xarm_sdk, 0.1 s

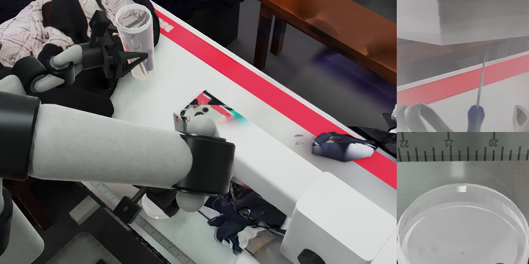R 274 -116 26, 0 1 -100, -1 100 1, 83. L 473 140 179, 90 -39 -17, -40 -92 0, 69. Camera -10 -506 1034, 39 37 -84, 67 -74 -1
right.set_servo_cartesian([273.9, -115.8, 26.5, 179.3, 0.0, -179.5])
right.set_gripper_position(787)
left.set_servo_cartesian([472.7, 140.2, 179.2, 179.3, -80.2, -22.8])
left.set_gripper_position(654)

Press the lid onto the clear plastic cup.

right.set_servo_cartesian([274.0, -118.4, 45.2, 179.8, -0.3, -179.9])
right.set_gripper_position(769)
left.set_servo_cartesian([472.7, 140.2, 179.2, 179.4, -80.2, -22.9])
left.set_gripper_position(634)
